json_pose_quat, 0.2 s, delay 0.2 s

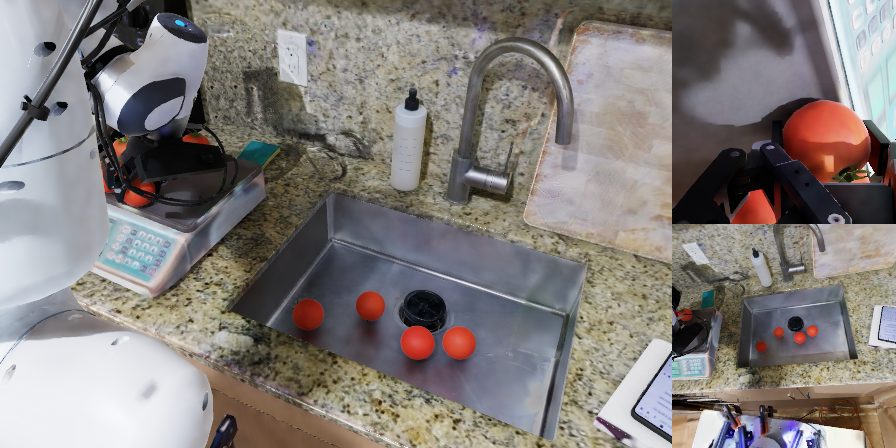R 384 402 262, -9 44 -89, -92 31 24, 58. Camera -92 -307 825, 66 41 -63, 53 -85 0
{"arm": {"position": [0.384, 0.402, 0.262], "rotation": [0.088, -0.548, 0.804, 0.212], "gripper": 0.058}}

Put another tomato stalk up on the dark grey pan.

{"arm": {"position": [0.389, 0.405, 0.262], "rotation": [0.099, -0.552, 0.799, 0.217], "gripper": 0.018}}
